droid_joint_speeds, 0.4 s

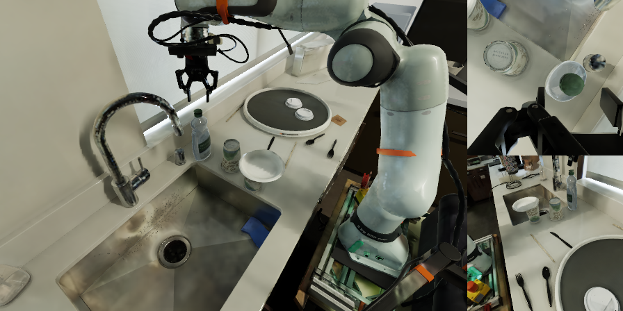R joints -3 23 4 -72 12 87 57, 642 61 435, -15 24 -96, 85 53 0, 60. Camera 138 558 824, 42 -59 -68, -81 -58 0

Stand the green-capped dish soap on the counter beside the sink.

[0.00, 0.02, 0.00, 0.03, 0.01, 0.01, 0.03, 0.32]
